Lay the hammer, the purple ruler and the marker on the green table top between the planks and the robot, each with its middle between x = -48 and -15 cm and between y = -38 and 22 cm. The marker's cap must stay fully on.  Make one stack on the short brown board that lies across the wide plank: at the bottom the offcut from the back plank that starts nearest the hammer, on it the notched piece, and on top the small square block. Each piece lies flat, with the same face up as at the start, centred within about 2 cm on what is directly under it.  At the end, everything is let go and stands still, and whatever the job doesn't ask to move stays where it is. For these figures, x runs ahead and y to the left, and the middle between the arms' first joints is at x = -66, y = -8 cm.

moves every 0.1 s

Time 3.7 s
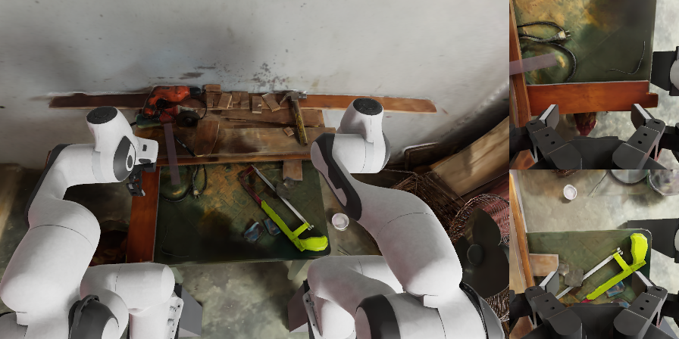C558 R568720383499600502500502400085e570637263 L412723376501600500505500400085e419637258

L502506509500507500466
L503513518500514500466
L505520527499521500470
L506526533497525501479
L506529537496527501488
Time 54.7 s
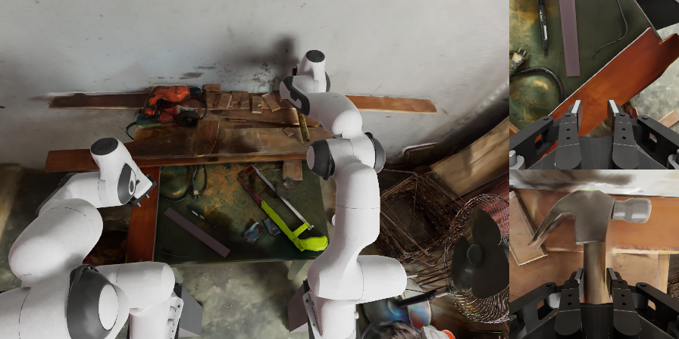C558 R554769505496598520600502509026e567682375 L403750373500600501440501420031e418634267

R498500504
R499500504
R500500504
R501500504
R501500504
R500500504
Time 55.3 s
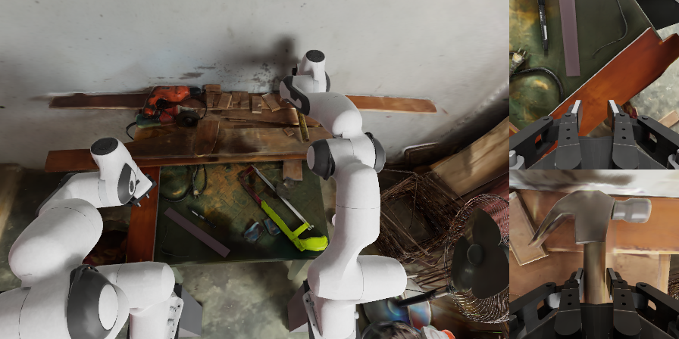C558 R553769505496598520600503509026e567682375 L403750373500600501440501420031e418634267

R500501503
R499502503
R492502492
R485502481500498500490
R478501469
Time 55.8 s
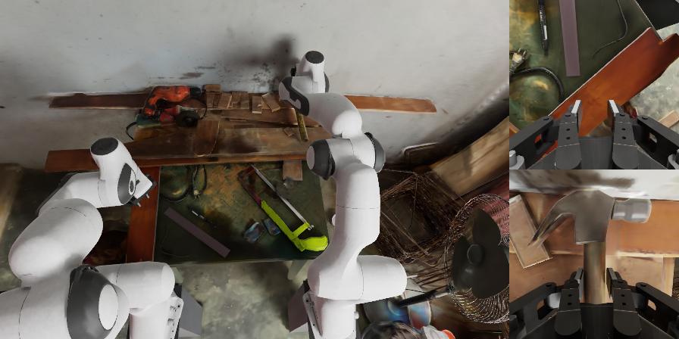C558 R551770505494597522599504510026e566681375 L403750373500600501440501420031e418634267

R473498456499497499490
R472494447498497498490
R473491441498497497490
R475490438498498497490
R477490436498499497490
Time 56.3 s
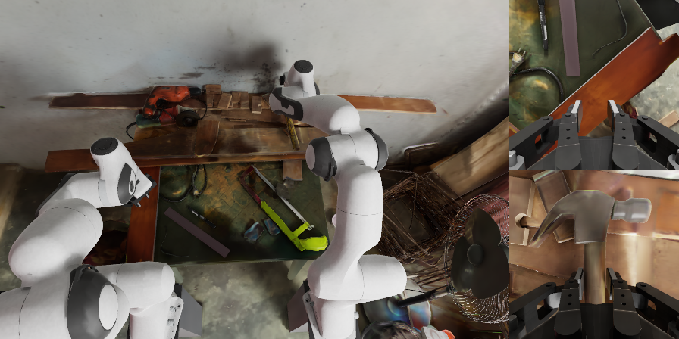C558 R539770494493597523599504515026e563671370 L403750373500600501440501420031e418634267

R479491436498499497490
R480492436499499497490
R481492437499499497490
R482493437499499498490
R482492438499499498490
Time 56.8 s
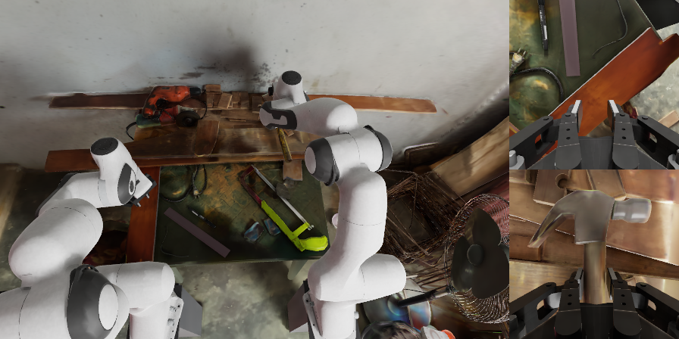C558 R527770478493597522598503519026e560659361 L403750373500600501440501420031e418634267

R483492439499499498490
R484492439499499497490
R484492440500499497490
R484492441
R484492441500499498490
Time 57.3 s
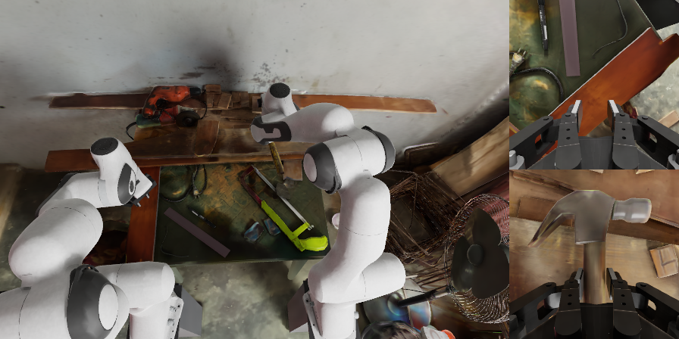C558 R516769462493597522597502523026e557652354 L403750373500600501440501420031e418634267

R484492442
R485492442500499498490
R486492443
R486492443500499498490
R486492444
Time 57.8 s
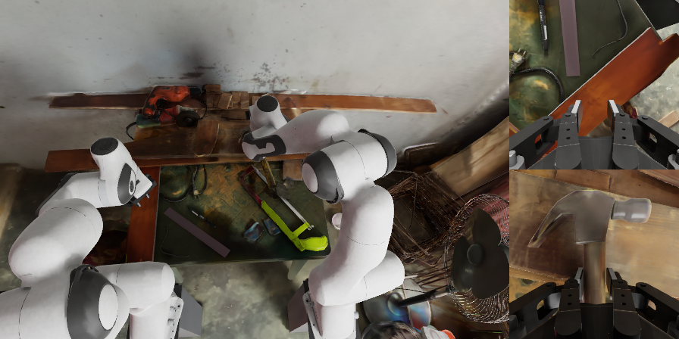C558 R505769446493598521596501527026e554646346 L403750373500600501440501420031e418634267

R486492445501500498490
R487492446501500498490
R487492446501499498490
R487492446
R488492447501500498490
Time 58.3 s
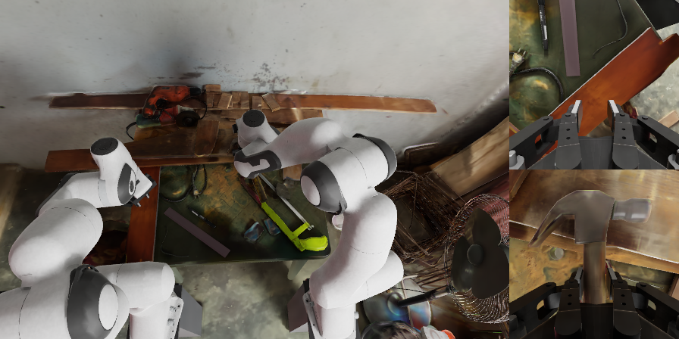C558 R494768430493598521595500531026e552642339 L403750373500600501440501420031e418634267

R488492448501500498490
R488492448501500498490
R488492449501500499490
R489493449501499499490
R489494450
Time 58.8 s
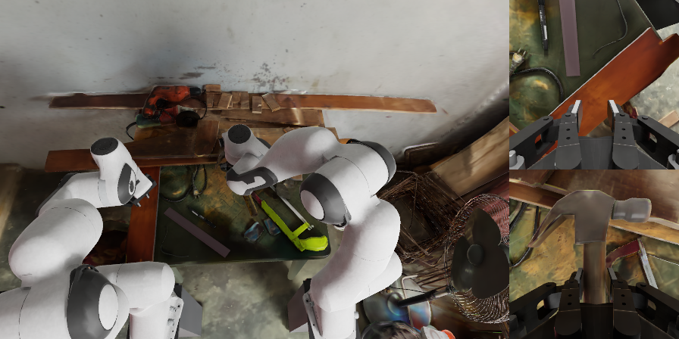C558 R484768414493598521594499535026e550639332 L403750373500600501440501420031e418634267

R490494451501500498490
R490499452501500498490
R490504453501500498490
R492512456501500498490
R493518459501500499490
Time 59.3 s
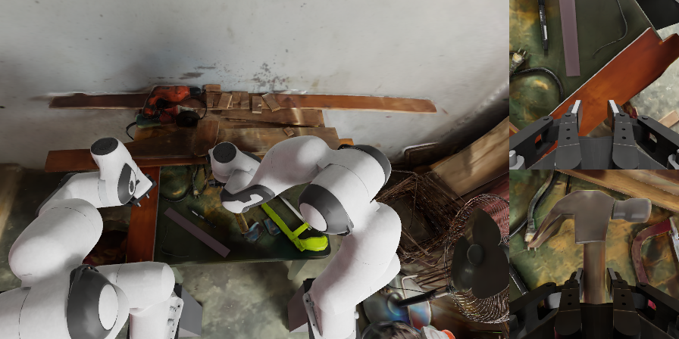C558 R474770398494597521592497538026e547638328 L403750373500600501440501420031e418634267

R494525463501500499490
R495530468501500499490
R500526478
R504527485
R507525491
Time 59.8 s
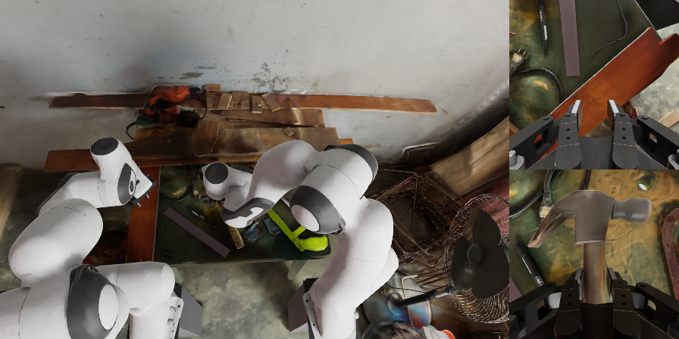C558 R469779388494597522591497541026e542640330 L403750373500600501440501420031e418634267

R508524495
R508517497
R508515499
R508513501
R508512502
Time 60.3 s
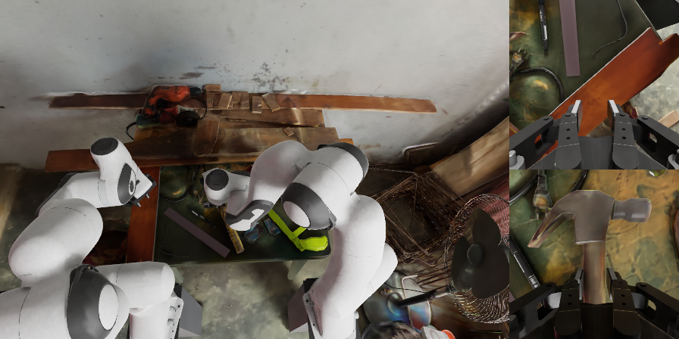C558 R469786386494597522591497540026e539643333 L403750373500600501440501420031e418634267

R508511501
R508508501
R508508501
R508508501
R509509501
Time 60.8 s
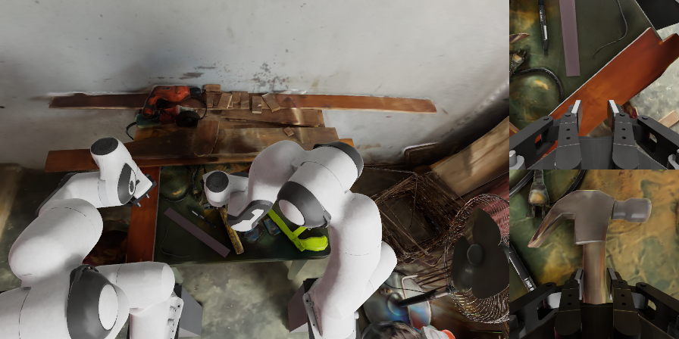C558 R469789386494597522591497540026e537645335 L403750373500600501440501420031e418634267

R509507501
R509505501
R509502501
R509500501
R509500501
